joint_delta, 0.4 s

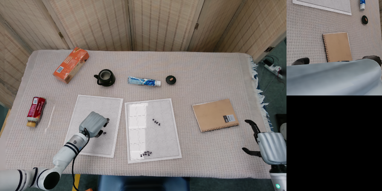R joints 2 -67 5 -88 -88 86 -5, 332 -424 196, 49 42 -77, 85 -5 52, 103, tips -17 69 145, -20 159 147, -29 79 93, -42 84 75, -56 85 63. L joints -50 -74 1 -103 50 53 40, 400 181 88, -8 -27 -96, 89 -46 5, 17, tips 6 98 114, 25 118 142, 24 81 82, 39 86 72, 57 83 68. Camera 208 -20 875, 42 1 -91, -2 -100 -2

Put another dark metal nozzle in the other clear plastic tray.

Rm500500500 L588505526571621496398507t500500499i500499500
